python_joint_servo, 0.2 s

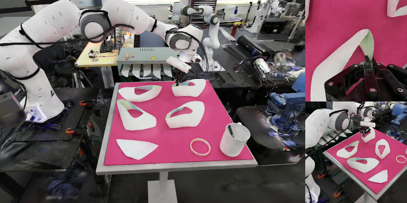R joints 14 64 -1 -54 4 106 -36, 709 189 64, -20 1 -98, -73 67 15, 7. Camera 531 -680 632, 2 78 -63, 100 -4 0
arm.servo_j([0.248, 1.112, -0.011, -0.934, 0.072, 1.845, -0.636])
arm.gripper.move(0.007)

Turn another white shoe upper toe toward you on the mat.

arm.servo_j([0.250, 1.087, -0.015, -0.978, 0.067, 1.860, -0.635])
arm.gripper.move(0.000)
